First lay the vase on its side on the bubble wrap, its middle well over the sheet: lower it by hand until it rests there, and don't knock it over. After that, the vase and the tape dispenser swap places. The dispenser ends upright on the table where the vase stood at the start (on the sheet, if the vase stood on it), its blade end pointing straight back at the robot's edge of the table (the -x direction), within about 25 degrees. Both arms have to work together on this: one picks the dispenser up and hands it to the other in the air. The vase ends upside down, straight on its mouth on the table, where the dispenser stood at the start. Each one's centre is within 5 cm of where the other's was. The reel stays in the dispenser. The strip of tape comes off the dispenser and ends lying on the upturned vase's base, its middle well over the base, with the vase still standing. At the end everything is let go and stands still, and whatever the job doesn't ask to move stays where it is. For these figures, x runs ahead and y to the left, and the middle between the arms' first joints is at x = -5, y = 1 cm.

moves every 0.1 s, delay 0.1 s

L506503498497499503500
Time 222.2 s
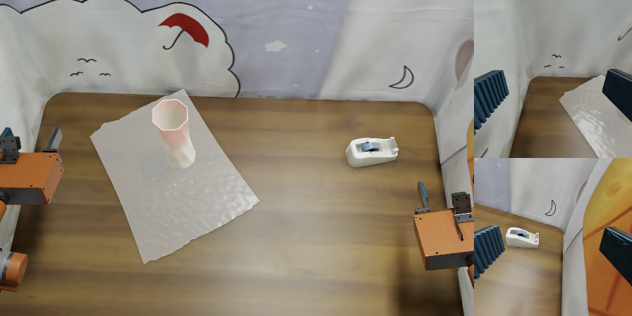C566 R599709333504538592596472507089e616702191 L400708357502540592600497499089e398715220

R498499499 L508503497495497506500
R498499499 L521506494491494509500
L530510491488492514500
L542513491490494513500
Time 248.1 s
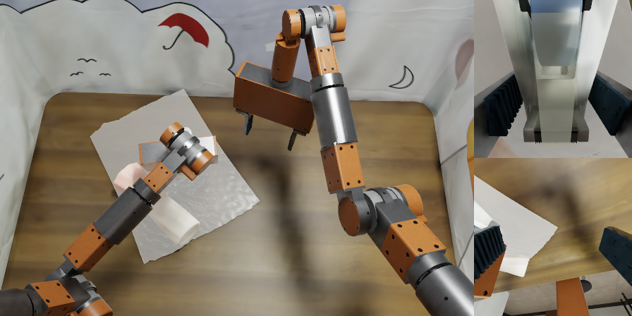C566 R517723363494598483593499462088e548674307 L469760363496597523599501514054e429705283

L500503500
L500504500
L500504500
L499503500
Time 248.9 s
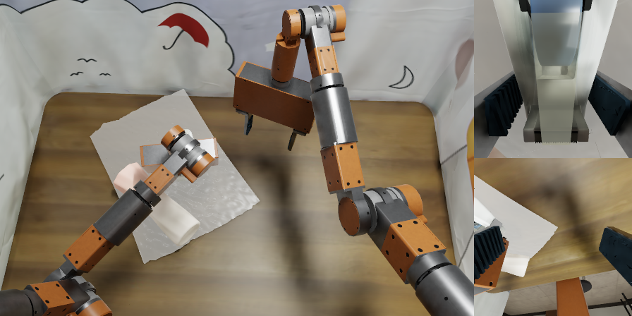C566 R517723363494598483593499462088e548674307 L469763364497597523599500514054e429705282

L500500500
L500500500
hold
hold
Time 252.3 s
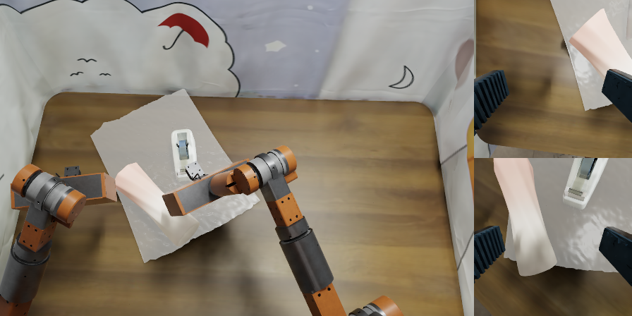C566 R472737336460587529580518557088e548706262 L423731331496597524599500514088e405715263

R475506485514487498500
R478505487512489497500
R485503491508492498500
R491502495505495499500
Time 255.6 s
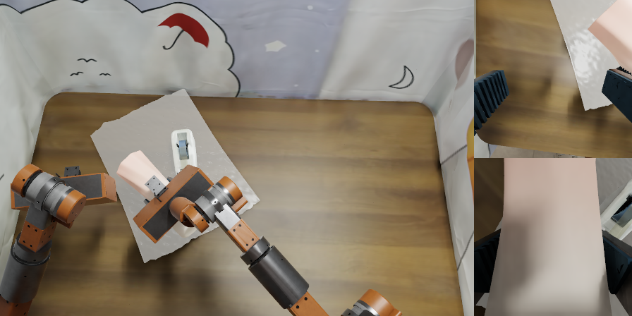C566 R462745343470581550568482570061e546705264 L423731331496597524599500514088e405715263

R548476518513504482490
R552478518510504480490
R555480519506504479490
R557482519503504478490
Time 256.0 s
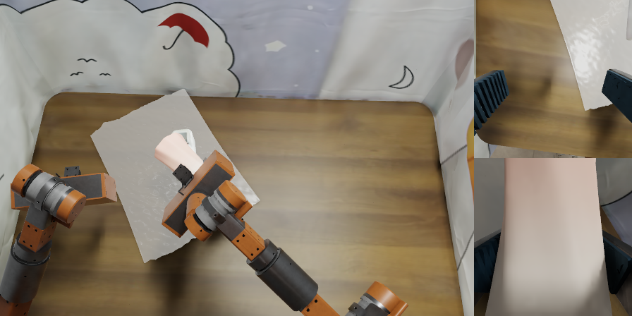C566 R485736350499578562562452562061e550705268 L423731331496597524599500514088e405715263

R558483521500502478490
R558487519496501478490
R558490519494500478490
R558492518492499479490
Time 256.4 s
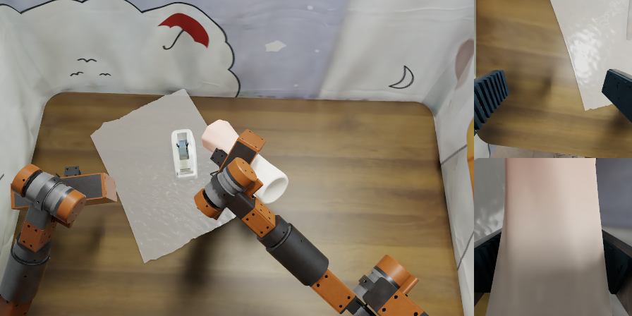C566 R511730357526577558543437565061e556702279 L423731331496597524599500514088e405715263

R556495518490497480490
R554497517489496480490
R552498516488496480490
R550499515488495481490
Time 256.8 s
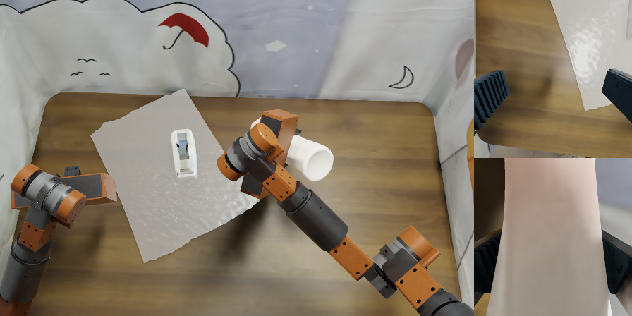C566 R535729363547576546519441578061e564698290 L423731331496597524599500514088e405715263

R550501515487493482490e520493517
R549502514486492482490
R546503511486492483490
R545503512487492484490
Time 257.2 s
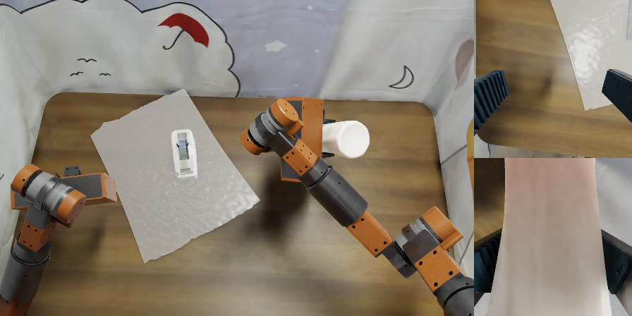C566 R555730368561570537495457590061e573695297 L423731331496597524599500514088e405715263

R544505512486490484490
R543505511486490484490
R542505510486489485490
R541506511486488486490
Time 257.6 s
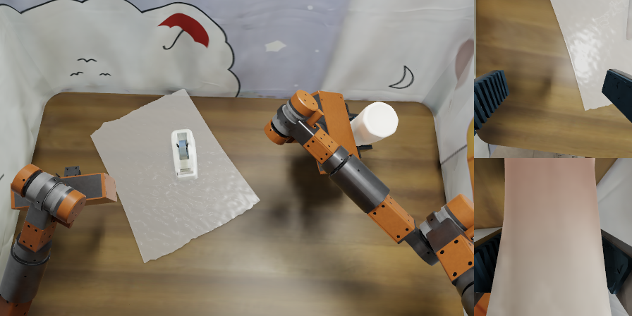C566 R574733372571563533472482594061e583692301 L423731331496597524599500514088e405715263

R534508509489491488490
R526509506491493491490
R514510503495496495490e503507492
R504511501e495509490
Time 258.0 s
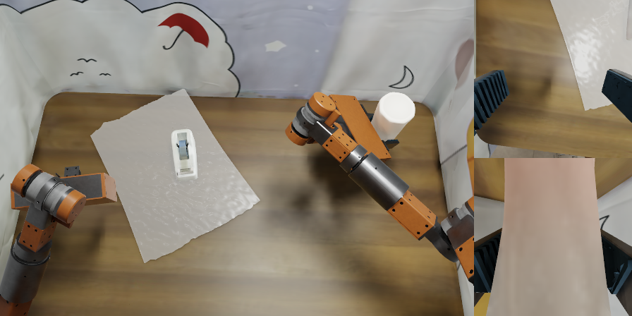C566 R586736375576557533461499592061e590692301 L423731331496597524599500514088e405715263

R500508498
R499502499
hold
hold
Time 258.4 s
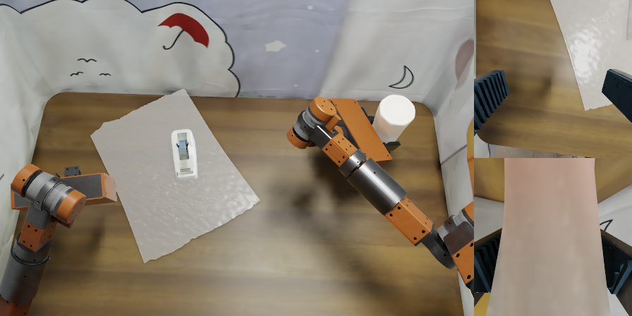C566 R585739374575557532460500592061e589694300 L423731331496597524599500514088e405715263

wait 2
R500501500
R500503500
R500504500
R500503500
R500504499
R500504499
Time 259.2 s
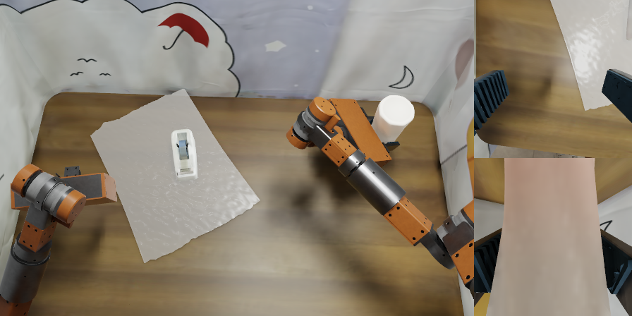C566 R585740375575557533460500592061e588694299 L423731331496597524599500514088e405715263

R500504500
R500503500e496504495
R500503500e496505494
R499505499
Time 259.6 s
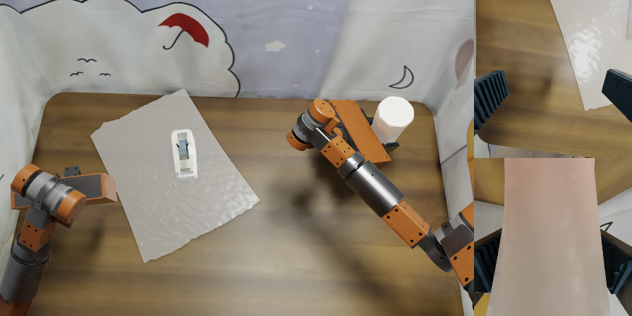C566 R585741375575557533460500592061e587695298 L423731330496597524599500514088e405715263

R500505500
R500504500
R500503499
R500504499
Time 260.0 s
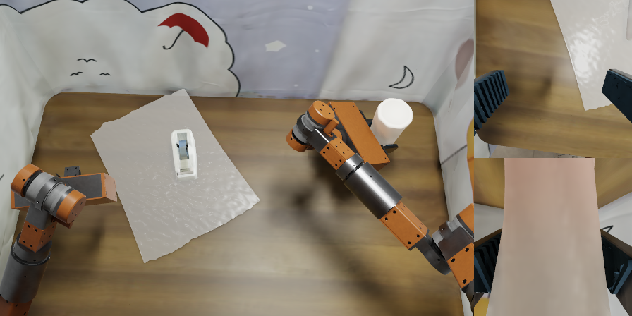C566 R585743374575557533460500592061e587696298 L423731330496597524599500514088e405715263

R500505500
R500504500
R500500500
R500500500
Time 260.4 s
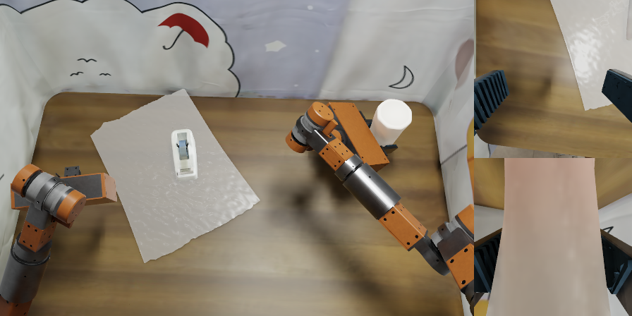C566 R585743375576557533461500592061e586696297 L423731330496597524599500514088e405715263

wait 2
R500501500500500500529
R500501500500500500529
R500500500500500500524
R500500500500500500511
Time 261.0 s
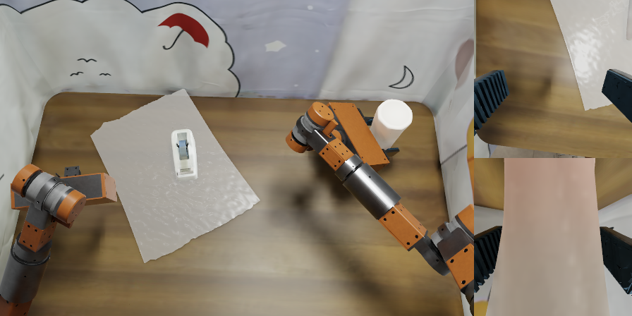C566 R585744375576557533461500592088e586696297 L423731330496597524599500514088e405715263

hold
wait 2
R491493496
R482487492
R468476486
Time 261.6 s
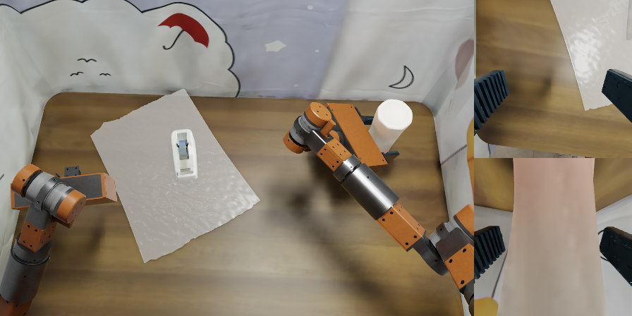C566 R582742373576557532461500592088e583696298 L423731330496597524599500514088e405715263

R458468481
R448479487496492501500
R441490494493485502500
R439498496491482503500
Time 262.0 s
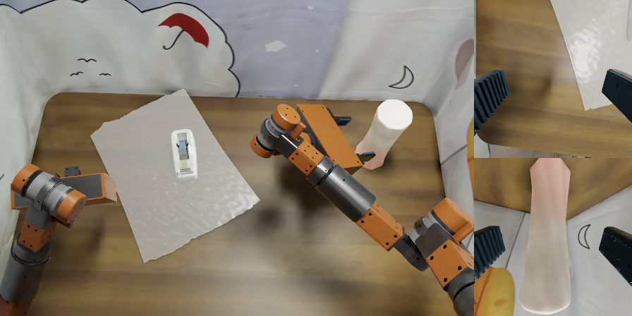C566 R561732367571560537451505587088e574694299 L423731330496597524599500514088e405715263

R439503498490480503500
R440505497489480503500e473498493
R439505496489480504500e473498492
R440506494490480505500
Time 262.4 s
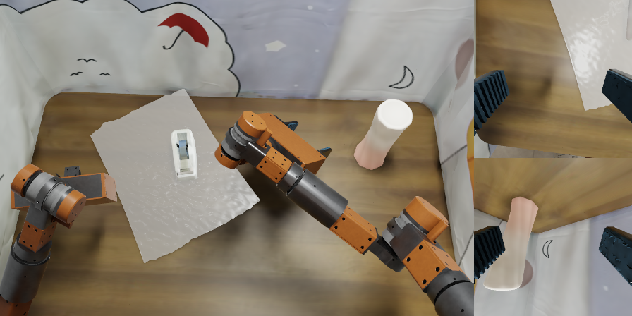C566 R534734367554570546426514566088e563692298 L423731330496597524599500514088e405715263

R441506494490479505500
R442506494490479506500
R442506493491480506500
R442507492492480506500
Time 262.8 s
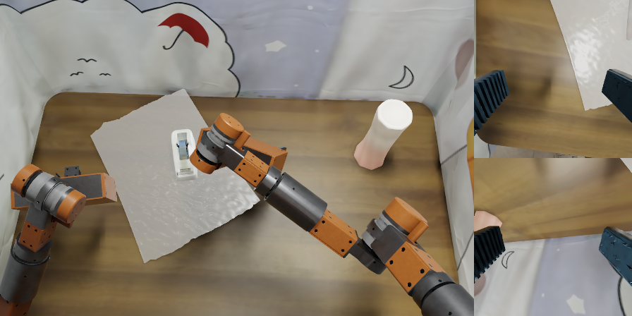C566 R508737365532581548408514537088e555690297 L423731330496597524599500514088e405715263

R443507492491479506500
R443507491491479506500
R444507490492480507500
R451507490494482506500
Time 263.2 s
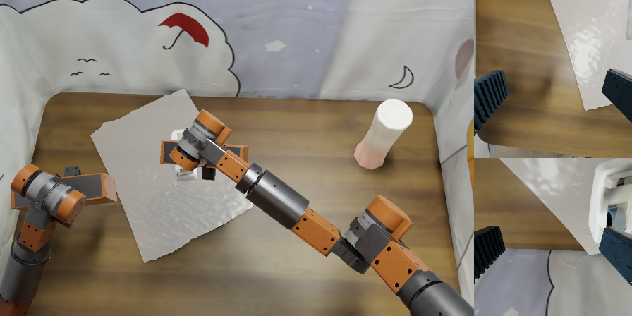C566 R483741362507590544400506504088e548687296 L423731330496597524599500514088e405715263

R459506491495484505500
R472504494497489504500
R485503497498494502500
R493502498499497500500
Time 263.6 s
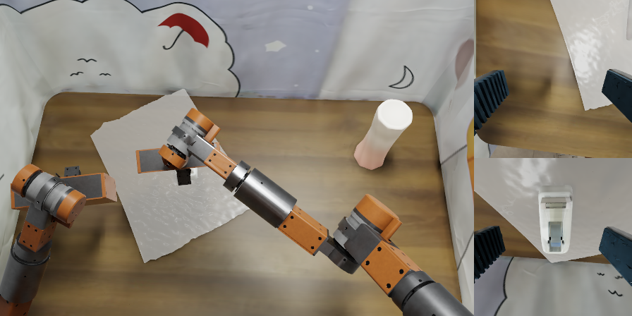C566 R470743359495592539401500486088e544685296 L423731330496597524599500514088e405715263

hold
hold
hold
hold
R501504502500500500482
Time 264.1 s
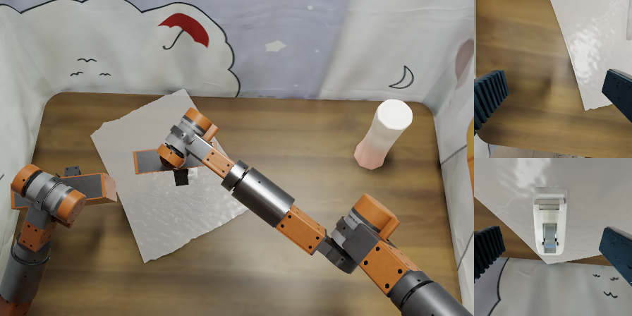C566 R469743359494592539401500486088e543684296 L423731330496597524599500514088e405715263

R501508504500501500482
R501515506500501500460
R501520509500501501462
R501519508499501500467
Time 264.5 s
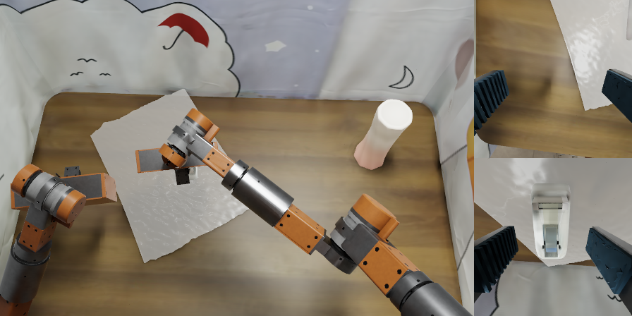C566 R469749363494592539401499487051e542684295 L423731330496597524599500514088e405715263

R500515505499500499479
R500510503500500500490
R500506502500500500494
R500503501500500500481
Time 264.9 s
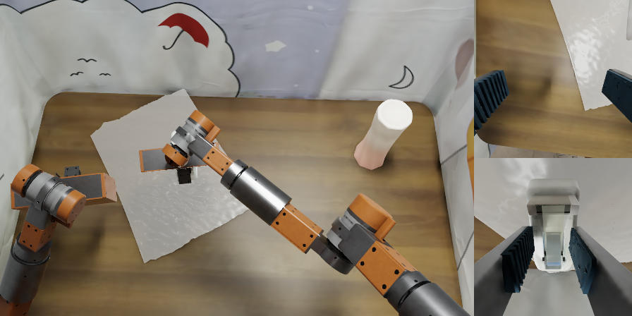C566 R470754364494592539401499488031e541683295 L423731330496597524599500514088e405715263

R500501501500500500482
R500500500500500500491
hold
hold
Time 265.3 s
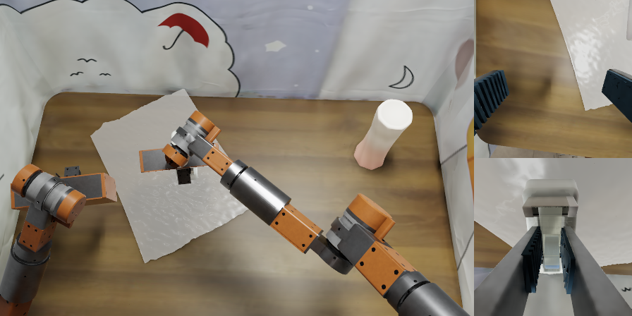C566 R469754364494592539401499487015e541683295 L423731330496597524599500514088e405715263

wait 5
R499493500
R500486500
R501474501
R501465501
R522467502501506500500
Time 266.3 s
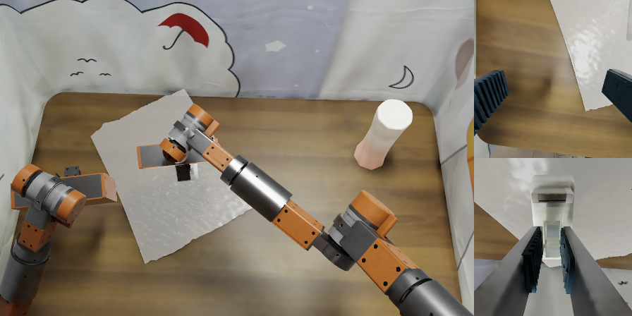C566 R470744364495592538401500487015e544683297 L423731330496597524599500514088e405715263

R544472502502512499500
R553475503502514500500
R557477503501515500500
R558477504500515500500
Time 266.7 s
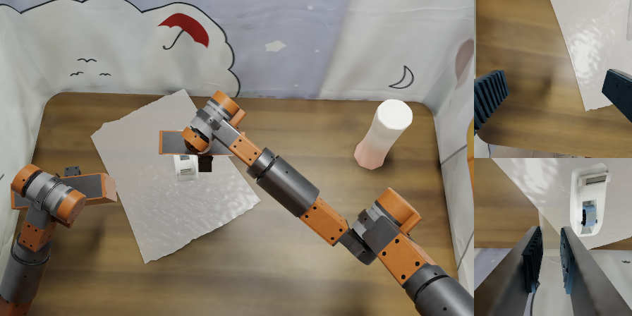C566 R491732364504592540400501508015e555687300 L423731330496597524599500514088e405715263

R559477505500516501500
R558478506501516502500e528509501
R560479507500516502500e527507502
R558479507499516502500
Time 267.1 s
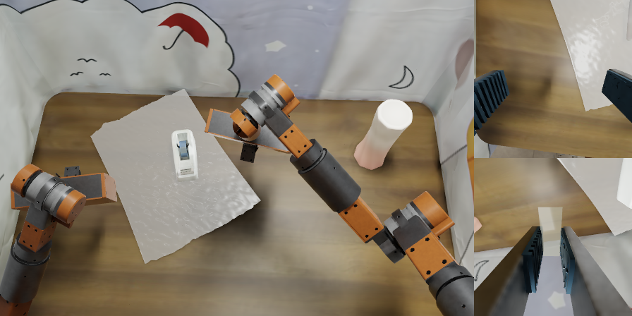C566 R517723365512592538405499531015e568689302 L423731330496597524599500514088e405715263

R559479507498515502500
R559479508498515503500
R560478509498516503500
R558479509498516504500
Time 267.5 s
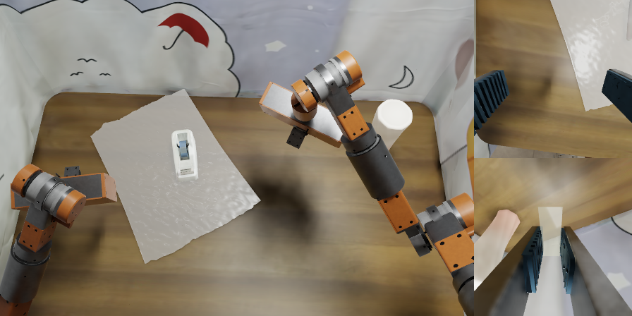C566 R542714367517594531415498553015e580689304 L423731330496597524599500514088e405715263

R558480510497516504500
R559480511496516504500
R559480512496516505500
R553483511496515504500
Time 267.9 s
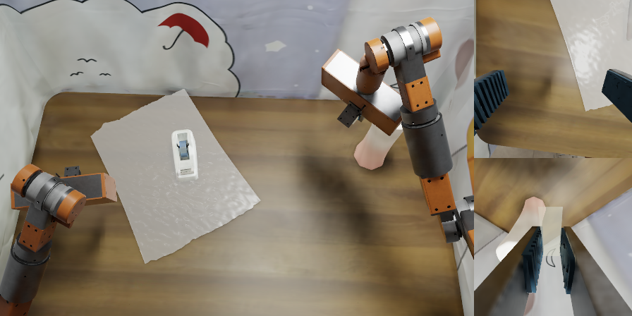C566 R567705371516596522430496572015e592684308 L423731330496597524599500514088e405715263

R546485511496513503500
R531489508497508503500
R518493504499505502500
R508497502e499499501
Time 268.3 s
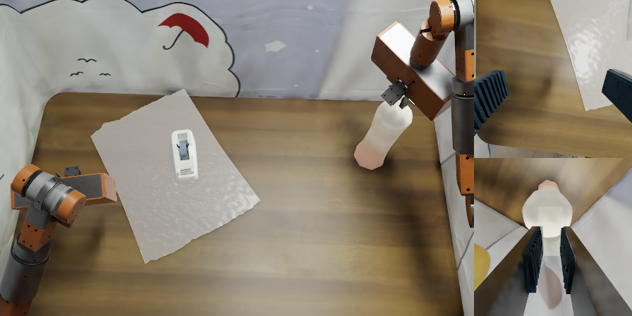C566 R581700373515598515441496581015e599680311 L423731330496597524599500514088e405715263

Re495501500
hold
hold
hold
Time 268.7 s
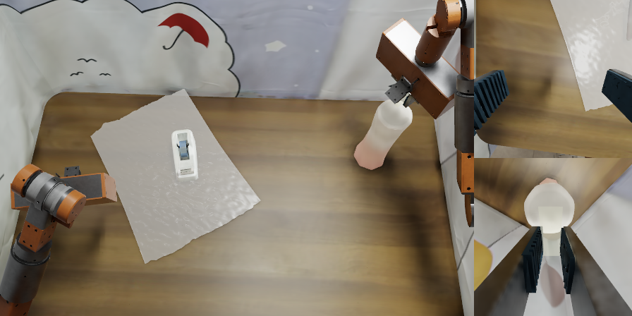C566 R582700374515598516442496581015e599681311 L423731330496597524599500514088e405715263

hold
R501511500
R502522500
R502525499
R502523499
R502513499
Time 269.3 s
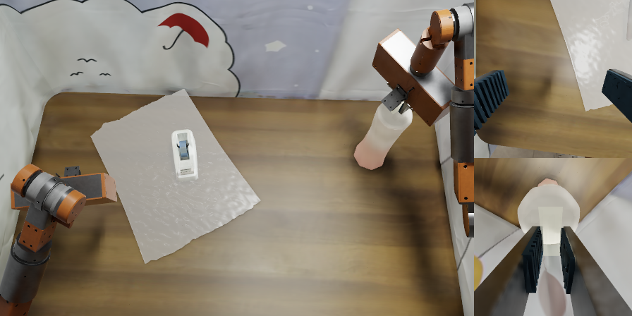C566 R582709374514598516442495581015e599684308 L423731330496597524599500514088e405715263

R501504499
hold
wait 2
R500501501
R500503500
